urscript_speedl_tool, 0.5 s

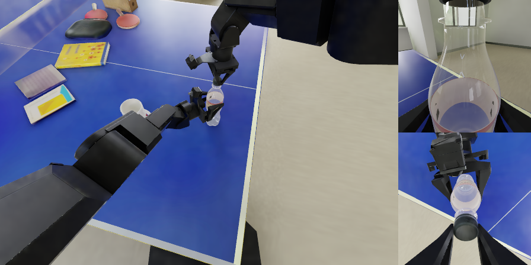R 62 417 447, -1 100 0, -32 -1 95, 30. L 65 525 451, 87 0 50, 50 1 -87, 60. Base. Camera 668, 0 86 50, 100 1 0

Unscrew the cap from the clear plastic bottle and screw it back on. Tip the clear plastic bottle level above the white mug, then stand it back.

speedl(in_tool([0.000, -0.003, 0.016, 0.02, 0.00, 0.93]), a=5) # right
rq_move(255) # right
speedl(in_tool([0.001, -0.001, 0.000, 0.00, 0.00, 0.00]), a=5) # left
rq_move(207) # left
set_base([0.000, 0.000, 0.000])
